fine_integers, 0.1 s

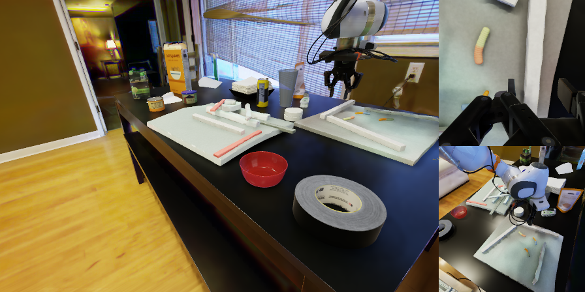R 570 -418 93, 0 0 -100, 100 2 0, 52. Camera 180 503 337, 71 -53 -46, -62 -78 -6
57007,-41813,9341,-22027,-22399,-42,5156

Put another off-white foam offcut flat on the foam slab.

57459,-42013,9228,-21994,-22402,-47,5153
